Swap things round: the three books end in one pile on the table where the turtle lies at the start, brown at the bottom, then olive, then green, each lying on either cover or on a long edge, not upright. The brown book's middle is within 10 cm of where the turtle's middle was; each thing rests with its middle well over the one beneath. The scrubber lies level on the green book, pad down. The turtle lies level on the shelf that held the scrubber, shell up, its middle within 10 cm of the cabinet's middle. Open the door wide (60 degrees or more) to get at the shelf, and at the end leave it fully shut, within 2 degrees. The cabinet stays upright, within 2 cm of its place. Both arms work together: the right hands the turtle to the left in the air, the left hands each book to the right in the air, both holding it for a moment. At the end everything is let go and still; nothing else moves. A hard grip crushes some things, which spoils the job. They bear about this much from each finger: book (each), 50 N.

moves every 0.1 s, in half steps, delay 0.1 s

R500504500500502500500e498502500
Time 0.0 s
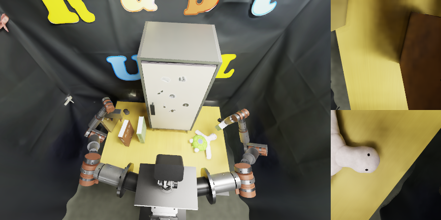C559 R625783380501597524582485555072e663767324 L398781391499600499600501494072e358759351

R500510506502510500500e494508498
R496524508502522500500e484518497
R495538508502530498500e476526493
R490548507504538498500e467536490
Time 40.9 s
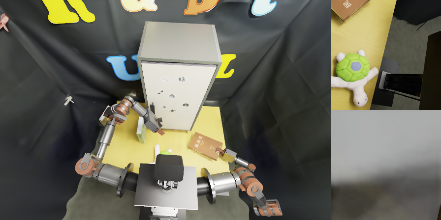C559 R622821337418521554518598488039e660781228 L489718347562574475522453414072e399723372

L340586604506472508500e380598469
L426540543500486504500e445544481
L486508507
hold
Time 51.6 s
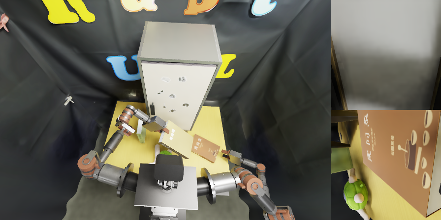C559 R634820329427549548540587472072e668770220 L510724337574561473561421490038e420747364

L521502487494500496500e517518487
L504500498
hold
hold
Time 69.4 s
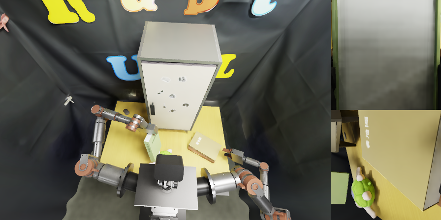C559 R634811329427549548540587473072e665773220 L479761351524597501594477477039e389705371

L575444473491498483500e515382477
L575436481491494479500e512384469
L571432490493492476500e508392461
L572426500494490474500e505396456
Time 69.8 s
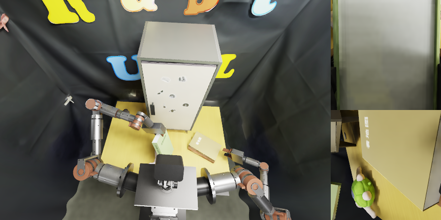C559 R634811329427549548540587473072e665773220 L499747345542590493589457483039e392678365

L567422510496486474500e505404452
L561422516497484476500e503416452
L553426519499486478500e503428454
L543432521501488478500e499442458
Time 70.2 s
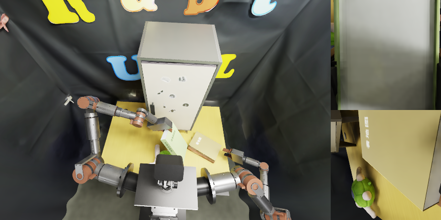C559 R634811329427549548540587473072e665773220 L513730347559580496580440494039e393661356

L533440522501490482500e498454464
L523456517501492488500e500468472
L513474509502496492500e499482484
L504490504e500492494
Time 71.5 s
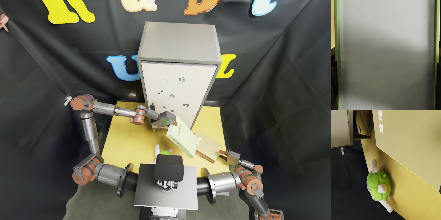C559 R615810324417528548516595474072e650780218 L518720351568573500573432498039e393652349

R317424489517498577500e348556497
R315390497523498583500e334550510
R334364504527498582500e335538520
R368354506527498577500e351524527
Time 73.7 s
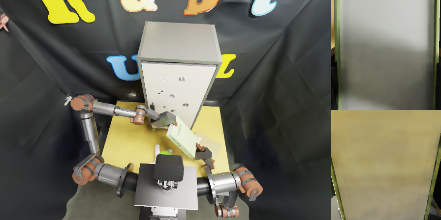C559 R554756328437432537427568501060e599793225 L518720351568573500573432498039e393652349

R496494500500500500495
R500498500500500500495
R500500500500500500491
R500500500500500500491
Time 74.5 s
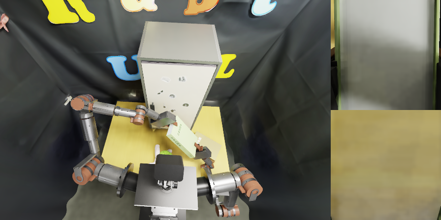C559 R553755328437432537427569501041e600793225 L519720351568573500573432498039e393652349

R500500500500500500491
R500500500500500500495
R500500500500500500495
R500500500500500500495
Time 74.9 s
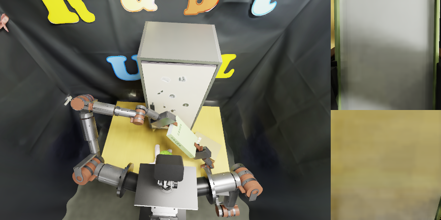C559 R553755328437432537427569501041e600793225 L519720351568573500573432498039e393652349

R500500500500500500506
hold
hold
L500500500500500500518
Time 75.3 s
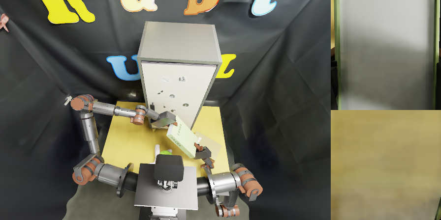C559 R553755328437432537427569501041e600793225 L519720351568573500573432498039e393652349

L500500500500500500518
L500500500500500500505
hold
hold
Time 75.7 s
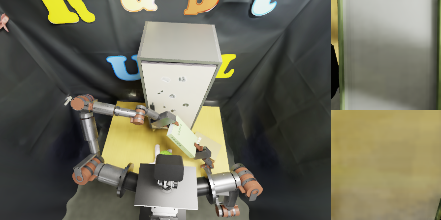C559 R553755328437432537427569501040e600793225 L519720351568573500573432498057e392652349

hold
L492490500500500500516
L484482501500500500516
L482480499
L482480499
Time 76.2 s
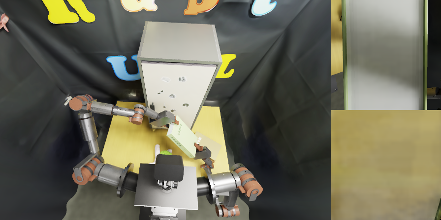C559 R553755328437432537427569501040e600793225 L516717351569573500573431498072e390652349

L482478501
L482478501
L482478499
L482480499
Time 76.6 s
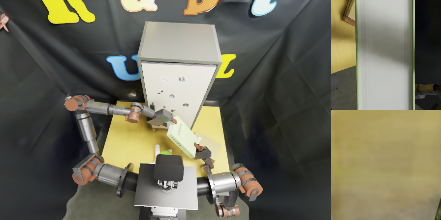C559 R553755328437432537427569501040e600793225 L513713351569573500573431498072e386652349

L490488501
hold
hold
hold
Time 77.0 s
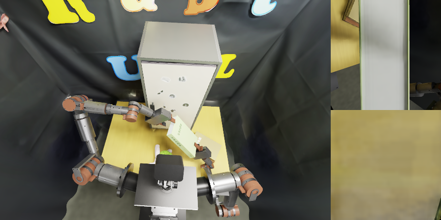C559 R553755328437432537427569501040e602793224 L511711351569572500572431498072e384652348

R508516500498500494500e512500497
R532558500491502481500e539498484
R568606494484504465500e574492469
R605634486479506451500e604482462
R635640478478506443500e626470458
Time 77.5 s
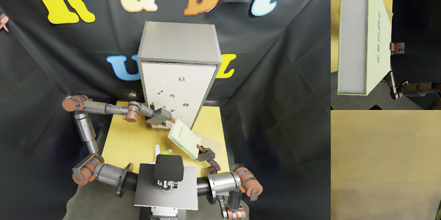C559 R567774327424453546445584495040e614791220 L511711351569572500572431498072e384652348

R651624473478504441500e632460464
R657600472480502443500e628452470
R645568473487498449500e617452481
R611540481490498463500e590458491
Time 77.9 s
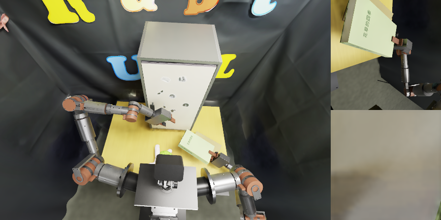C559 R596795322414490551479597485040e636784214 L511711351569572500572431498072e384652348

R568518490495500478500e552472495
R524506497497498490500e520490499
R504500500
R502498500
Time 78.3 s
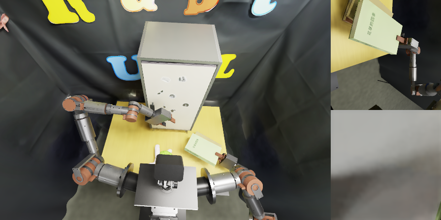C559 R608799320414505550494598480040e648779213 L511711351569572500572431498072e384652348

hold
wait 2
R526512532505502486500e517510523
R582526595514506459500e552524571
R599518612515508453500e559524583
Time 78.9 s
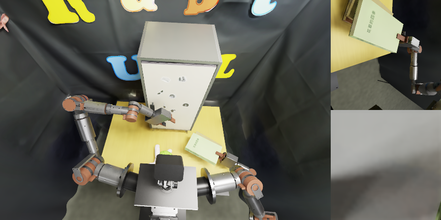C559 R616802329416515552508598484040e651780217 L511711351569572500572431498072e384652348

R550500557509504477500e531510542
R511496513
hold
hold
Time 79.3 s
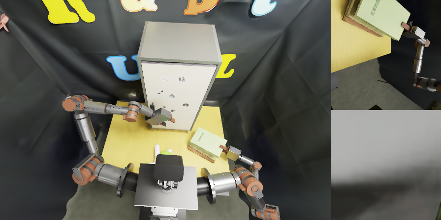C559 R623802337419521554518598488040e656783225 L511711351569572500572431498072e384652348

hold
R498512500
R496524502
R496528502
R498528502
R498526502
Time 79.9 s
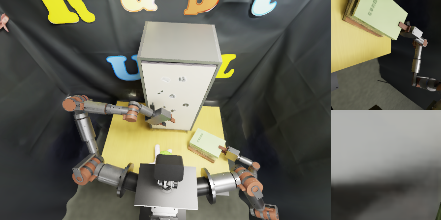C559 R622808337419522554518598488040e655784226 L511711351569572500572431498072e384652348

R496526502
R496524502
R498512502500500500533
R500502502500500500533
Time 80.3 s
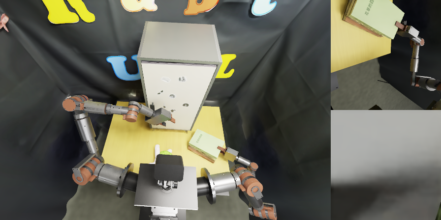C559 R621812337419522554518598488058e654785227 L511711351569572500572431498072e384652348

R500500500500500500514
hold
hold
hold
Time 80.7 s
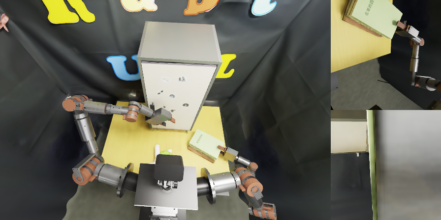C559 R621812337419522554518598488072e654785227 L511711351569572500572431498072e384652348

R502506500493500490500
R504512498487500483500
R504512496487500479500
R504512496487500479500
R506512494487498479500
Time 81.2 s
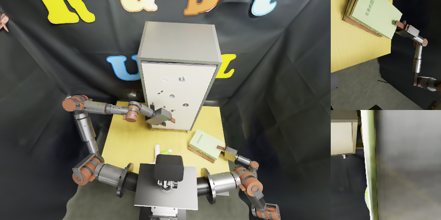C559 R622814337422536552529593479072e658782226 L511711351569572500572431498072e384652348

R506514494487498479500
R511506491491500487500
R521500485
R523498485
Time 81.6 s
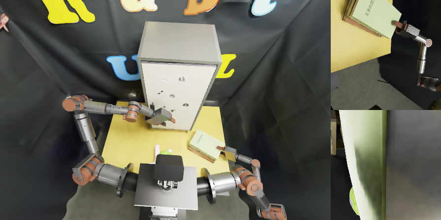C559 R625816335427548548540588473072e663777224 L511711351569572500572431498072e384652348

R523498485
R523498485
R521500487
R513488491
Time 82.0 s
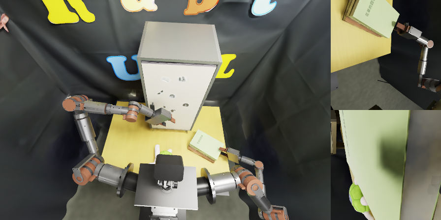C559 R629815332427548548540587472072e664775222 L511711351569572500572431498072e384652348

R510478493
R508474494e496502496
R508474496e494504498
R510474497
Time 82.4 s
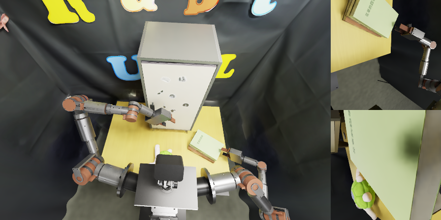C559 R632811331427549548540587472072e665774221 L511711351569572500572431498072e384652348

R504486498
R504486496
R508478494
R508474494
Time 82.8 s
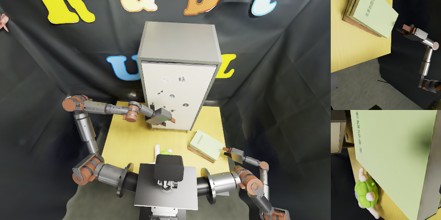C559 R633807330427549549540587472072e665774221 L511711351569572500572431498072e384652348

R508474496
R508474496e500502500
R504486496e494508502
R502496500
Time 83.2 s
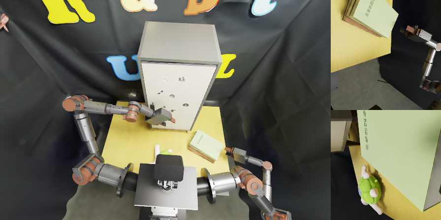C559 R634801329427549548540587472072e666772220 L511711351569572500572431498072e384652348

hold
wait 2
L494498494498498502500e496500498
L473494482494498504500e480504499
L444486465490500507500e456512499
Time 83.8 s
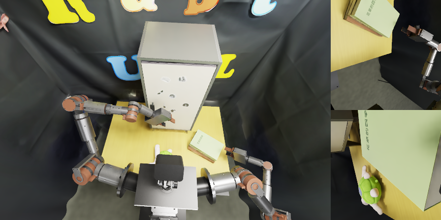C559 R634801329427549548540587472072e666773220 L508710349568574499574432500072e381653348

L419480455489498511500e440520498
L399476448489498513500e428528496
L382478443491498515500e419534493
L370482446493496516500e415538489
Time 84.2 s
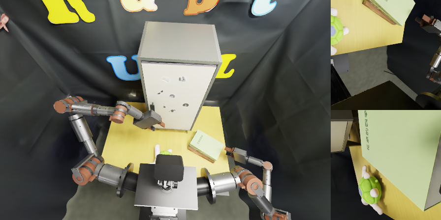C559 R634801329427549548540587472072e666773220 L486706338559581494581441506072e367658347

L361488450497496516500e415544487
L365494462501494514500e421546485
L372500472503494514500e429544482
L392504479505494514500e443538483
